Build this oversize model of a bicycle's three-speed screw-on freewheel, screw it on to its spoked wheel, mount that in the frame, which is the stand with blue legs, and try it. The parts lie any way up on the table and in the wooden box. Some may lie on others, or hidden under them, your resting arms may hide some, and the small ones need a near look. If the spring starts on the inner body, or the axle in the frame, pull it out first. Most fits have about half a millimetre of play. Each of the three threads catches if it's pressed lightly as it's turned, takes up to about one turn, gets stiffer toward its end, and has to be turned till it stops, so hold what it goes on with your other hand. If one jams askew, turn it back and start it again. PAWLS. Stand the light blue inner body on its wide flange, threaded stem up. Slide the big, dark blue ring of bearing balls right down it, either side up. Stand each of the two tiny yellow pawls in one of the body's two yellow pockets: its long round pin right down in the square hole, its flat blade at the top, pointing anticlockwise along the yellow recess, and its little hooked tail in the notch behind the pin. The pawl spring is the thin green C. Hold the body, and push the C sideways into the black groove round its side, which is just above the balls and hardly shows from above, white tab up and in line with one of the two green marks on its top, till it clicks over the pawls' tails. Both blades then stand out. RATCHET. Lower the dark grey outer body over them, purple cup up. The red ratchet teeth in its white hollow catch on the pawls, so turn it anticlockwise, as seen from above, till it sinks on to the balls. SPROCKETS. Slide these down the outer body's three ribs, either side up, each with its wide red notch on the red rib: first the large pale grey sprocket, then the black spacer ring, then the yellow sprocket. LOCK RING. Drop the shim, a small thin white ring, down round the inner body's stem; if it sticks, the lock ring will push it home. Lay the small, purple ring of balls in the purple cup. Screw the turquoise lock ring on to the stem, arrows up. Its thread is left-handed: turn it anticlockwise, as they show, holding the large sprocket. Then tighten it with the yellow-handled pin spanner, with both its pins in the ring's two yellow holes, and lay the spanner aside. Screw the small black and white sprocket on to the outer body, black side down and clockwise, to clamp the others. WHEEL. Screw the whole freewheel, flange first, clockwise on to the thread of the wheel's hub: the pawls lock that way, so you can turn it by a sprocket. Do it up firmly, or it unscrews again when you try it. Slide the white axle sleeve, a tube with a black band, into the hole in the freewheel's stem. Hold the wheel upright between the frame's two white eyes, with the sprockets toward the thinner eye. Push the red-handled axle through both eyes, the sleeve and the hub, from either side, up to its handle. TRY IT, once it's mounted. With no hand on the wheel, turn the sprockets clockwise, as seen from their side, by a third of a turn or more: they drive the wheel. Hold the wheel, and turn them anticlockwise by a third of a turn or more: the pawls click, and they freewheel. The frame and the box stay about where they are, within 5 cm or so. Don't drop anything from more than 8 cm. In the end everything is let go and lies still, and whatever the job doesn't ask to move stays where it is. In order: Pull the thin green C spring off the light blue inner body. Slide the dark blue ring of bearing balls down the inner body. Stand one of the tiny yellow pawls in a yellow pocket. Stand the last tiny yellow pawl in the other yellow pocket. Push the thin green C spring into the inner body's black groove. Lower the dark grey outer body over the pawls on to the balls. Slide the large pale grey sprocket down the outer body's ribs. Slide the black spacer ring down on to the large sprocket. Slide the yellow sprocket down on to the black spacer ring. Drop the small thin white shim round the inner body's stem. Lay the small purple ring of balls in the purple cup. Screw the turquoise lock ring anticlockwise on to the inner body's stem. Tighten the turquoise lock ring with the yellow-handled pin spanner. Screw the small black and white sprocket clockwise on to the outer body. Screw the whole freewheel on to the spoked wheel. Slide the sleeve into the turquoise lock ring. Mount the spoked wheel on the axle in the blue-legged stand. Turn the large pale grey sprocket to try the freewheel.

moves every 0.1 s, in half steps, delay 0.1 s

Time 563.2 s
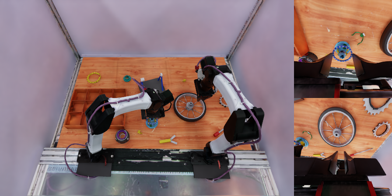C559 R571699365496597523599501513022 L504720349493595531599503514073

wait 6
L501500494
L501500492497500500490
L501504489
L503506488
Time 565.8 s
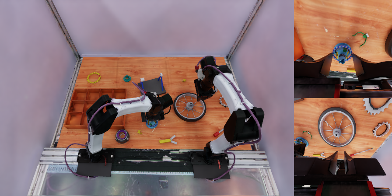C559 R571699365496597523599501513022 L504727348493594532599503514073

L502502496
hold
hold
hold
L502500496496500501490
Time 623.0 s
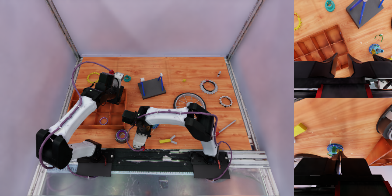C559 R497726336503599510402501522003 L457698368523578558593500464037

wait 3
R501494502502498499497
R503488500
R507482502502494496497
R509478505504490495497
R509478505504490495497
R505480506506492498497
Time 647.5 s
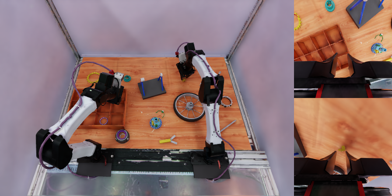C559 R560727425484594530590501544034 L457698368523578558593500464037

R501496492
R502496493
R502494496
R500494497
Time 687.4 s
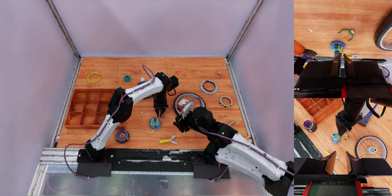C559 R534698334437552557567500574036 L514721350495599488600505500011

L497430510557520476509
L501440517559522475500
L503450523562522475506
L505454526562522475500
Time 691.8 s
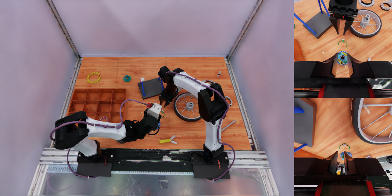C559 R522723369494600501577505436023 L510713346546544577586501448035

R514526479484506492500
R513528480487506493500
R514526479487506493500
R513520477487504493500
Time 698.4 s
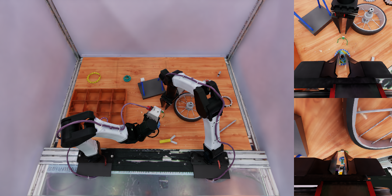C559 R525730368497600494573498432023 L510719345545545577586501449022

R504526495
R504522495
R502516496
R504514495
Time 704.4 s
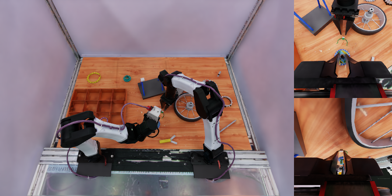C559 R524730367498600493574497433019 L509719345545545577586502449022

R497484502
R495486504
R494488505
R495490504
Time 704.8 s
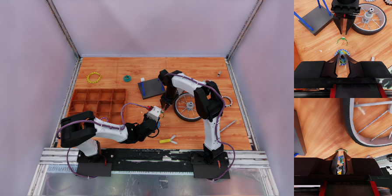C559 R525729366499600493574497433019 L509719345545545577586502449022

R495492504
R498496501
R497500500
hold
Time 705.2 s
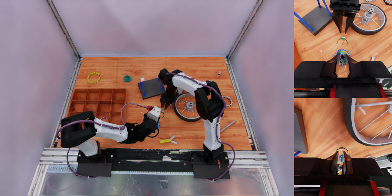C559 R524727367498600494574498433019 L509719345545545577586502449022

hold
R502506499
R504512499
R504518499
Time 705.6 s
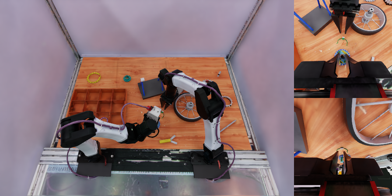C559 R524727367497600494574498433019 L509719345545545577586502449022

R506524498
R506524498
R506530498
R506534498
R506534498
R506538498
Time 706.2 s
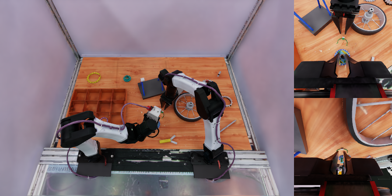C559 R524728367497600495574499433019 L509719345545545577586502449022

R506540498
R508540497
R506536495
R508532497
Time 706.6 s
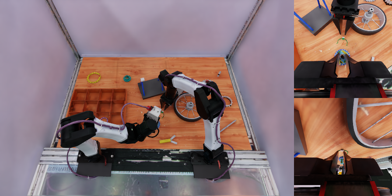C559 R524730367497600495574499433019 L509719345545545577586502449022

R506530495
R506530495
R506530495
R506528495
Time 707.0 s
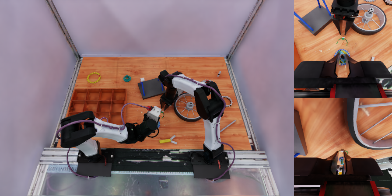C559 R524730367496600495574500433019 L510719345545545577586502449022

R505524496
R503516498
R502508499
hold
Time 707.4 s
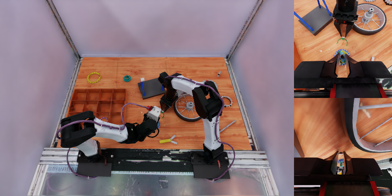C559 R524734366498600493574497433019 L510719345545545577586502449022

hold
R498498497
R495498494
R493498490
R494498489
R493498490
R494496492
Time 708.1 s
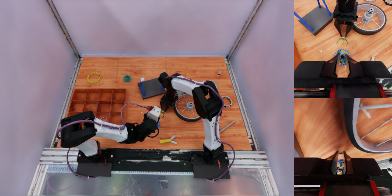C559 R524734366498600493574497433019 L510719345545545577586502449022

R494496492
R493496490
R493496490
R494496492
R494496492
R495496494
R498496497
R498496497501498502480
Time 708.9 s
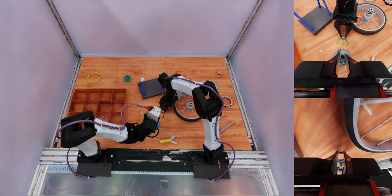C559 R524734365498600493574497433019 L510719345545545577586502449022

R499496498501498502480
R502496499500500500488
R503496500500500500489
R501496502500500500489
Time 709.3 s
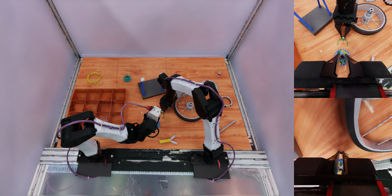C559 R523734365497600494574498433011 L510719345545545577586502449022

R501496502
R501496502
R501496502
R502496503
R502496503
R501496504
R501498504
R499498506
R499498506
R501498504
R501496504
R501498504
R500498503
R500498503
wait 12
R496474498500492500490
R492450496500486500490
R481454489500472500490
R476470475497458500490
R469494466495448496490
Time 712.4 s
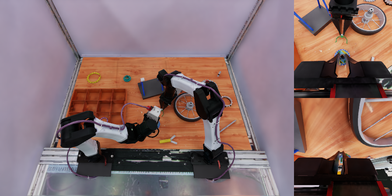C559 R522728366496600495578500438011 L510719345545545577586502449022

R466510466492442493490
R463518475492440493490
R465530481491438492490
R470538480490438490490
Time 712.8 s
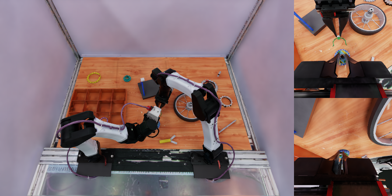C559 R515723364495600496592503460011 L510719345545545577586502449022

R474538479491440489490
R485534481493454490490
R488532481493460490490
R492532483493464490490
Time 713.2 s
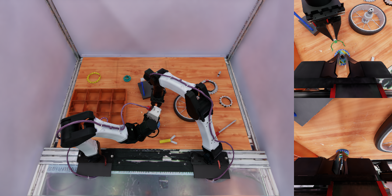C559 R510724363497600495599502485011 L510719345545545577586502449022

R487534487494464489490
R489536486494468489490
R493542485494472489490
R497546487494478489490
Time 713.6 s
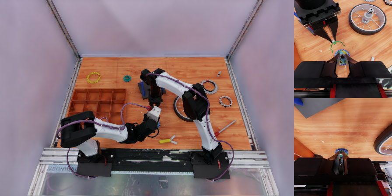C559 R508724362497600494600503500011 L510719345545545577586502449022

R500546490494484489490
R501544492495490491490
R501540492497492490490
R501536492497494490490
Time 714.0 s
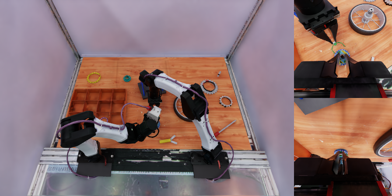C559 R507725362498600493600502506011 L510719345545545577586502449022

R501536492497496490490
R500536493495496491490
R501532494497498492490
R500522497
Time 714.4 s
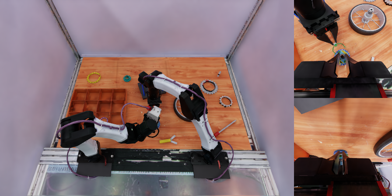C559 R507728361501600492600500508011 L510719345545545577586501449022

R501506502
hold
hold
hold
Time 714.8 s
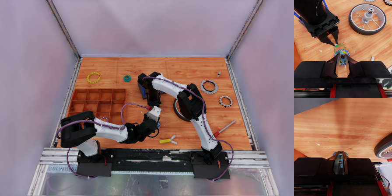C559 R508730361503600491600498508011 L510719345545545577586501449022

hold
hold
hold
hold
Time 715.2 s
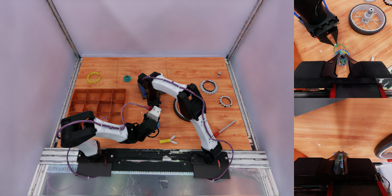C559 R507730361503600492600498508011 L510719345545545577586501449022

R498498497500504500490
R495498494500508500490
R492498493500510500490
R490498490500512500490
R491500492500510500490
R494504492500508500490
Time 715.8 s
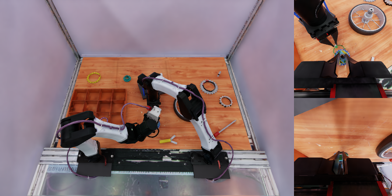C559 R507730360503600491600497505011 L510719345545545577586501449022

R496502495500506500490
R498500497
R496496498
R496496498
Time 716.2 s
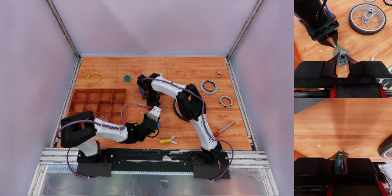C559 R507731360503600491600497504011 L510719345545545577586501449022

R498496497
R498496497
R498496497
R499496498
R499496498
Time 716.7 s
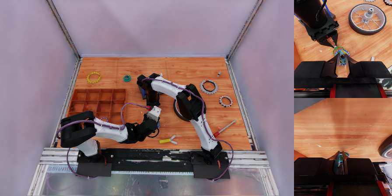C559 R506731359503600491600497503011 L510719345545545577586501449022

R500496500
R500496500
R500496500
R501496502
R500496503
R498496501
R498496501
R498496501
R498496501
R500496503
R498496501
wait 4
R499498496
R500498490
R501498484
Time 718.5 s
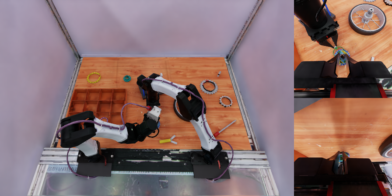C559 R506731359503600491600497502011 L510719345545545577586501449022

R501502479
R502508476
R500510477
R502512476
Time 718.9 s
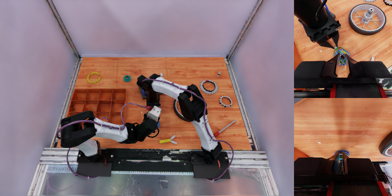C559 R506729357502600492600498503011 L510719345545544577586501449022

R503510475
R505510471
R505510471
R506510468
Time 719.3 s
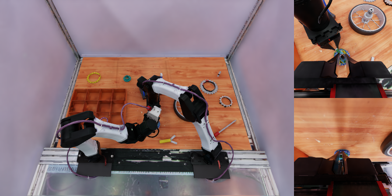C559 R506729355501600493600499503011 L510719345545544577586501449022

R504510466
R505512471495502496490
R505512474495500496490
R505514474492500496490
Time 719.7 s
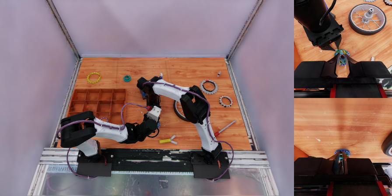C559 R506729355500600496600500502011 L510719345545544577586501449022

R505514474491500495490
R505514474491500495490
R505514474491500495490
R505514474491500495490
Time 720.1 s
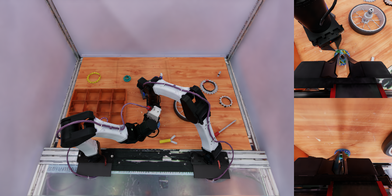C559 R506729355500600497600500502011 L510719345545545577586501449022

R506512475491500495490
R506510478491500495490
R506510478491500495490
R506510478492500496490
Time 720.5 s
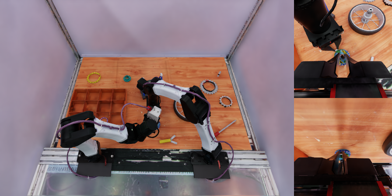C559 R506730355501600497600499502011 L510719345546545577586501449022

R505510484490500497490
R506510488490498497490
R504510492489498496490
R503510498489498496490
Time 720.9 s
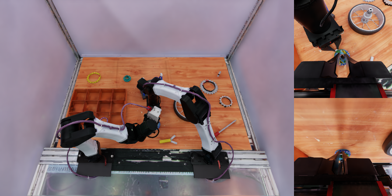C559 R506730354501600497600499501011 L510719344546545577586501448022

R504510502490498497490
R505510506490498497490
R503510510490498497490
R504510515490498497490
R504510515493498498490
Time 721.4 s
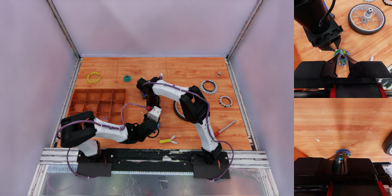C559 R506730354502600496600498502011 L510719344546545577586501448022

R504510515
R504510515
R504510515
R504510515
